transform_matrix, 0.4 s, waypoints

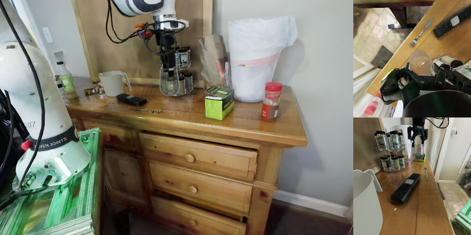R 425 164 158, -2 2 -100, 3 100 2, 77. Camera 227 -579 348, 25 85 -46, 94 -32 -8
matrix: -0.999 0.026 -0.021 0.425 0.025 1.000 0.018 0.164 0.022 0.018 -1.000 0.158; gripper: 0.077

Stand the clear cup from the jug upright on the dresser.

matrix: -1.000 -0.007 -0.002 0.453 -0.007 1.000 0.000 0.141 0.002 0.000 -1.000 0.104; gripper: 0.036
